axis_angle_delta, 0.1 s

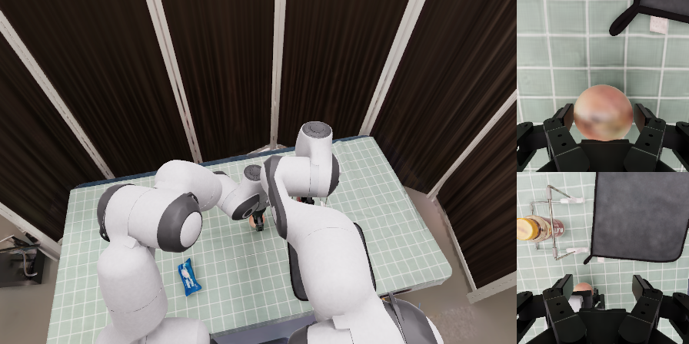R 388 -165 274, 0 0 -100, -100 -4 0, 68. L 443 -19 35, 0 0 -100, -99 -13 0, 68. Camera -109 8 1160, 57 -4 -82, -8 -100 -1

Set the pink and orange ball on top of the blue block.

right position: 0.0 0.0 0.0
left position: 0.1 -0.1 -0.2; rotation: 0.13 0.99 -0.01 0.1; gripper: 2.7
